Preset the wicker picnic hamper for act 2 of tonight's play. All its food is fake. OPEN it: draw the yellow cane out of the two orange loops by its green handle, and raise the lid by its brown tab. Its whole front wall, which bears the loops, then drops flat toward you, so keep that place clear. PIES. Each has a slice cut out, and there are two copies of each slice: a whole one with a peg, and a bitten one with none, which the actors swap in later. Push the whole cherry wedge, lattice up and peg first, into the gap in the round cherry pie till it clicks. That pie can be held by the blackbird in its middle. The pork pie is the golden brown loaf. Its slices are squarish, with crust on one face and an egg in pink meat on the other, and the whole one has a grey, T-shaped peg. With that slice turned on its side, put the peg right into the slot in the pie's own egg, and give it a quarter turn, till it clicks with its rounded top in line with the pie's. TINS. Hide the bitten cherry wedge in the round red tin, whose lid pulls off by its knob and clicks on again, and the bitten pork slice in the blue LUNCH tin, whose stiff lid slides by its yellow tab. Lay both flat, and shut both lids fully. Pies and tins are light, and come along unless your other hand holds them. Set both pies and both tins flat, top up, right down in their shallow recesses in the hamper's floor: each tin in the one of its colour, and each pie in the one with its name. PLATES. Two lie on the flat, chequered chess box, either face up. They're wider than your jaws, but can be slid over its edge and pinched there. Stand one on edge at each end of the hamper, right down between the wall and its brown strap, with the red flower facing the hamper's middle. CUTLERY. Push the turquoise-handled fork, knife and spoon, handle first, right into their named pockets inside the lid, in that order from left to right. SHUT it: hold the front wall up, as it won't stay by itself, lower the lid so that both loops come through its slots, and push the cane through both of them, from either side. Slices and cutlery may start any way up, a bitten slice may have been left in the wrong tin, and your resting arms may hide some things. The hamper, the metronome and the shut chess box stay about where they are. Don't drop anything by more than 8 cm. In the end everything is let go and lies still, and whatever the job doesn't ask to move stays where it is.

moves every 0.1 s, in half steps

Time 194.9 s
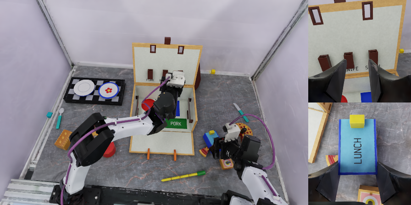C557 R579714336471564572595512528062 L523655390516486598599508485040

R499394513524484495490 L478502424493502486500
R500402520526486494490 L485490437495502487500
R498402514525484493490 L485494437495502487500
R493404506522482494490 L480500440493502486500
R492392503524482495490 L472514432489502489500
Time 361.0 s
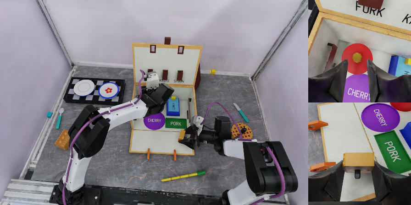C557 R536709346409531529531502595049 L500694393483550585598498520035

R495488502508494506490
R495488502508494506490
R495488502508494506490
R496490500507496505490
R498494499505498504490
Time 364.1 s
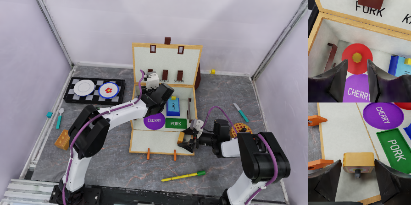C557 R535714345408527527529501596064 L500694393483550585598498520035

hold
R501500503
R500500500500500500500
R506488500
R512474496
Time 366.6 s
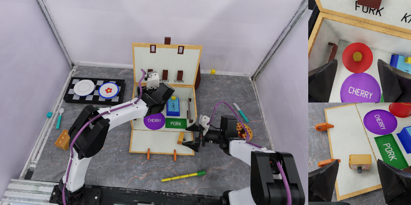C557 R538701343408529526527500596074 L501693392483551585598500519074

R463496480482506471500 L517418453499508502500
R471506481477512467500 L507406447500508500500
R472512480472514463500 L498394443503508499500
R484516482475514470500 L497410460503506497500
R486512488480514470500 L482420456504508495500
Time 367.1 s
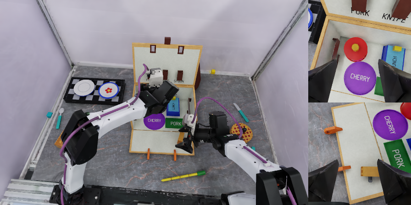C557 R530698339414545523527501596074 L503679384488550586599500514076

R484508487481514468500 L465434449503512497500
R478500486485510468500 L455444442503516499500
R476492490488508467500 L442458441500518500500
R484496491488510467500 L440472447501520498500
R486502492486510466500 L432492450500522500500
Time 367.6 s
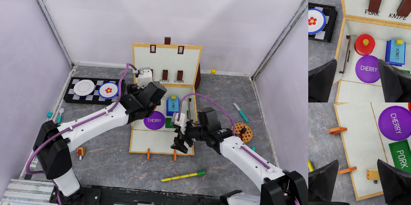C557 R524695336422559521527502596074 L493669374495549587600498507076

R494508493487510473500 L451500467499518502500
R498512495487510473500 L449500472500516500500
R500516496486510470500 L446502473500516500500
R492514494487508469500 L431514458497520503500
R493512497490508472500 L440506467499516502500
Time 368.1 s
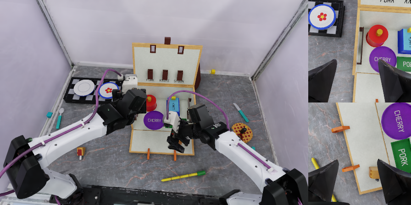C557 R522693335429568518527502596074 L481670367500550586600499500076

R497516497488508471500 L444500468500518500500
R503516499489510469500 L445508466499520502500
R500514500488508467500 L431520456496522505500
R500514500490508472500 L445516464497520503500
R504516500490508472500 L448514463497522501500
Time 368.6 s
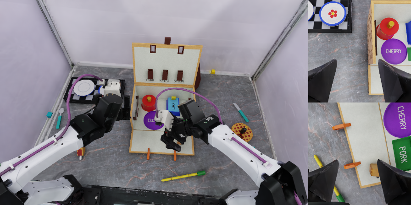C557 R520691335439578515527502596074 L466668360507550587600498492076

R509520499489508469500 L447520461497524503500
R506518502490506468500 L436530452493524506500
R506516502493506471500 L451522460493522506500
R510518502493506471500 L452522459493524506500
R514520502491506468500 L449532455491526505500
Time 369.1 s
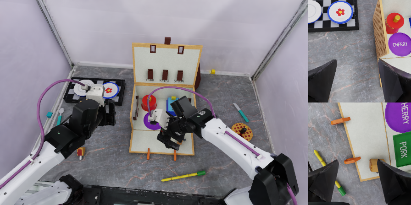C557 R520691335449585512527503596074 L455666354513548587599498486076

R512518507490506466500 L437542448491528507500
R517522511490504461500 L433536446491530505500
R524524510490504457500 L439532449494532504500
R526524506492504462500 L462536461492532503500
R535526510491502459500 L470544464492534503500
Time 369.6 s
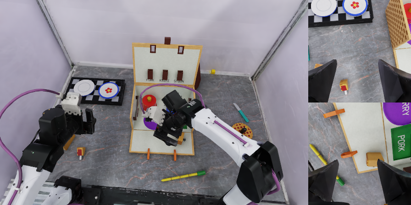C557 R521692338464593507529504596074 L436667346516547587598499482076

R543528516491502455500 L473544467495536502500
R548532524490502450500 L458550470495534502500
R555538529489500448500 L453552472497532503500
R560540527489500452500 L462554478499536502500
R560536527490500457500 L464558483501538503500
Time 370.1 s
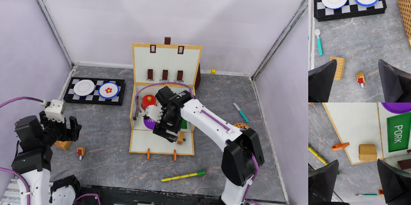C557 R526696343484599502529503596074 L420673342517548586598503479076

R552528521495500465500 L481552488502536501500
R544524518496500472500 L482554492503534499500
R538524513497500475500 L478554495505530498500
R533526514498500478500 L467556497503526497500
R530532510498500480500 L458564496502520496500
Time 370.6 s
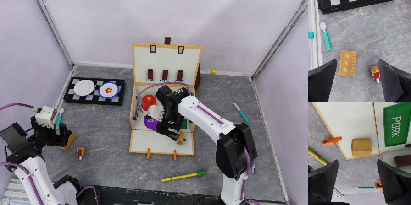C557 R530698345493600499530503595074 L409681340520550584597505474076

R527534507499500482500 L462562497502520494500
R524532505500500485500 L470556499504518495500
R523534503499500487500 L477550499507516494500
R523538503499500487500 L486540503509516495500
R523540501497500486500 L490534504511514494500
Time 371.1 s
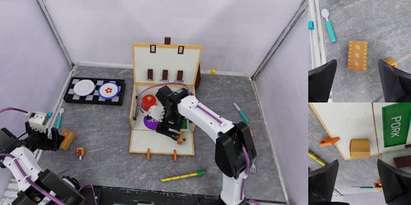C557 R531700346494600499529503596074 L398692339523555581596501472076

R522536500497500486500 L500524506511512494500
R520532500499500487500 L508520508511512494500
R520532498499502487500 L514520508511510494500
R520530498499502487500 L517524507508510490500
R520528500499502487500 L517526505509508489500
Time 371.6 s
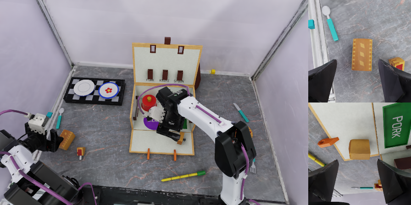C557 R532702346496600499529502596074 L395696340524555580595502470076

R517522501498500488500 L518524508509508489500
R511516500499500493500 L522524509508508490500
R507508499 L524522510508508490500
L527516509508508490500
L526512506509508489500
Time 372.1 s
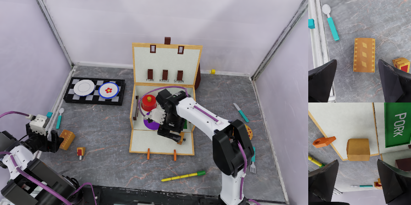C557 R534705346500600498530502596074 L394699341523554581595504470076

L528510505507508488500
L529508503505508487500
L529508503506508485500
L532508502506508485500
L529508503505508487500
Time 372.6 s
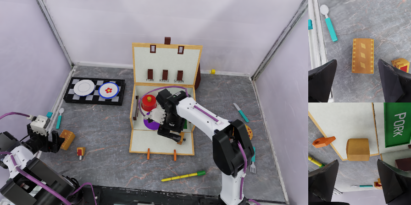C557 R534705346500600498530502595074 L395700341525553581595502469076

L523502503506506492500
L511496505504504495500
L503496503
hold
hold
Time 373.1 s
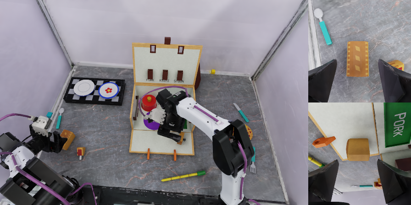C557 R534705346500600498530502595074 L398700341529550582594500467076

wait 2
R502502501 L497504503
R501508503 L497510507501500503500
R503520503 L496524514
R503530503 L495536517502500505500
R504538502 L499548517
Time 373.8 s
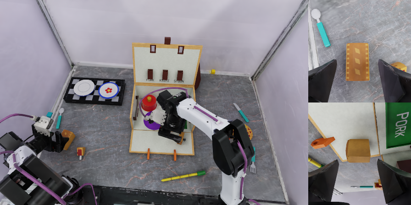C557 R535707346500600498530502595074 L399703343531549581594499465076

R504540502 L498548514500498504500
R502536505 L495542513500496504500
R500530506 L489534511500496506500
R500526506502500501500 L489528511498494506500
R498524506 L489524506497494507500
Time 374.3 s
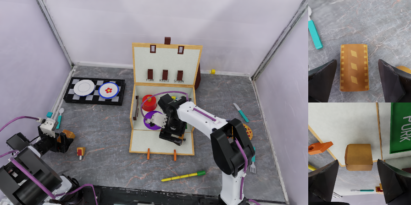C557 R536712345500600498530502595074 L400710345533548581593498464076

R500522504 L490524504495494507500
R501520503 L488522502495494507500
R502524501 L488524502495494507500
R502526501 L489524500495494507500
R500526500 L489526500495494507500
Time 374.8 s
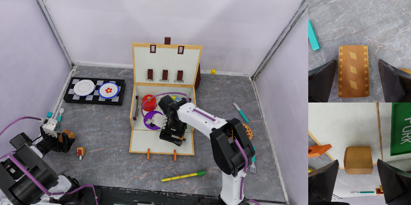C557 R536714345500600498530502595074 L401713346533548581593497464076

R499522502 L487520499495494507500
R499518502 L487514499495494507500
R499516502 L487510499495494507500
R500516500 L488510497495496507500
R500516500 L489510495495496507500
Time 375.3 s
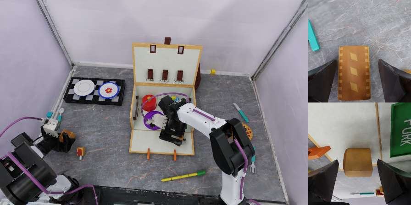C557 R536715345500600499530501595074 L401714347532548582593498464076

R501514498 L489510495496496505500
R501510498 L489508495496496505500
L493506497496496505500
L495504496
L497502497
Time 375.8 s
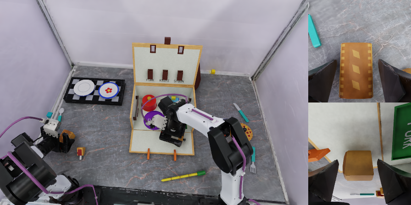C557 R536717345500600498530502595074 L400715346530551581594499466076

hold
hold
L499496502
L499496502
L499496502
L499496502
L499496502
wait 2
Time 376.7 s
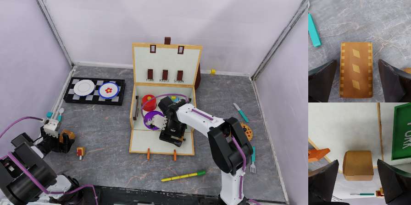C557 R536717345500600498530502595074 L399715346529551581594499467076

hold
hold
R500498500500500500460 L502498501503502499460
R500498500500500500460 L502500501503500499460
R500498500500500500460 L500498500503500499460
R500498500500500500460 L502500501501502498460
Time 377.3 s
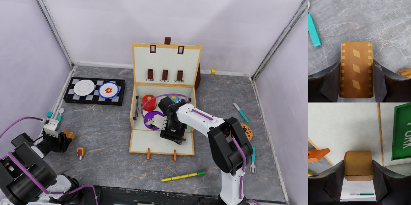C557 R536717345500600498530502595049 L399715346529551581594499467050

R500498500500500500460 L502498501503502499460
R500498500500500500460 L504498502501502498460
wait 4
R501488498 L503490497
R502476496498502499490 L504482495497500497490
R499454493495508502490 L515460495496496498490
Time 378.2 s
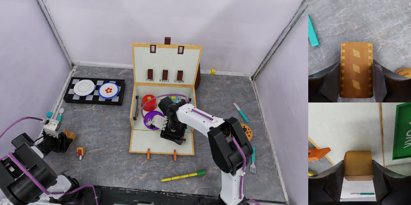C557 R536717345501600497530503595049 L400715346530551581594498466050

R492434492492516508490 L520436500493492501490
R482432501494526515490 L532422511498490510490
R476440501492536518490 L544426518497488512490
R476452496492536520490 L541444517494484510490
R471456497491538522490 L540454512494480510490
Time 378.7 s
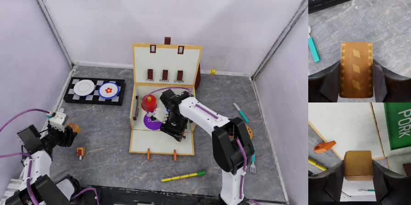C557 R535709346495600493542508591049 L411701348529549582593506463050

R468460498491540522490 L539460510493476512490
R470462500491538522490 L534460512495476513490
R468460504493540523490 L533456514498476514490
R465462505490542524490 L528452516500474515490
R468464504491538522490 L516450518504474517490
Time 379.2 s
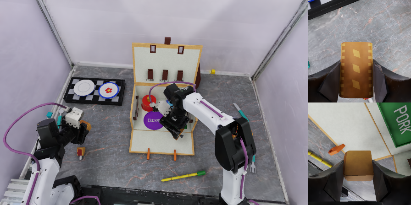C557 R532704346484598492556516581049 L424696349528553580592511461050

R465462505490540524490 L518434525510474517490
R463462506489542526490 L519426527514472519490
R466466503491538522490 L515432526513472516490
R465462507492540525490 L521428524516472518490
R461460510492540525490 L520426526516470518490
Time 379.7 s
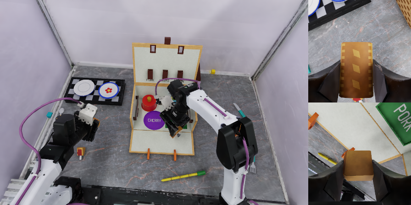C557 R528701347472596490571527565049 L437689350523554581590521461050

R465460511495536524490 L514432523517472516490
R463454517496538526490 L525428523520472515490
R459450520497538527490 L526428521520470515490
R461450521499536528490 L526428520520472515490
R460446523501536529490 L535426519522472514490
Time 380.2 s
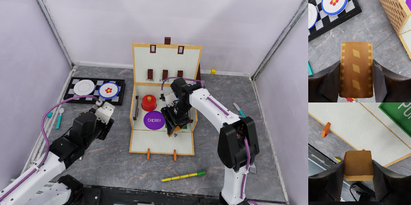C557 R526699347463592490580537547049 L450683350520554582586531459050

R460442524503538529490 L534428516522470514490
R460438523503538529490 L542430513522472515490
R461438521503538529490 L551432508524474516490
R463444517501536529490 L548432505524472516490
R464450513499536528490 L549436501525472517490
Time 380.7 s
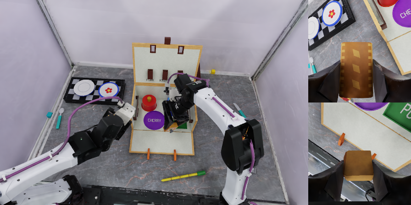C557 R522693350454589497584545531049 L464678348515553583582541459050

R470458509499528523490 L524442505524472510490
R469458511499528523490 L523448501524474510490
R469454513500530526490 L528450494525474513490
R469452513499532528490 L550450488525478517490
R473454513501526524490 L537454494523480512490
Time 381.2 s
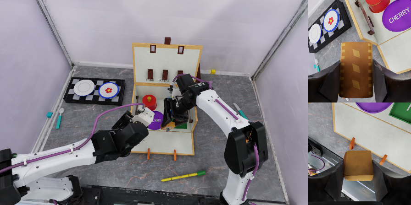C557 R519691350447584502584553513049 L480676344510551585576552460050

R472450516501528524490 L529458493523478512490
R470450516500530526490 L527458487525478513490
R470448514499532528490 L544458482528480516490
R469444513499536530490 L556466474528486516490
R466440514500536530490 L547470476528484516490
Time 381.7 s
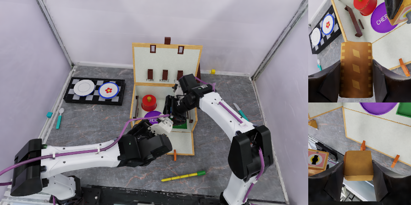C557 R516687352441580509580559497049 L493677338506550586570559461050

R469444513501532529490 L530466484528484511490
R468446510501530529490 L524462488529484508490
R468448510500528526490 L516462494529486508490
R469452507500526526490 L515460495530486506490
R473454508502520520490 L506460502528488505490
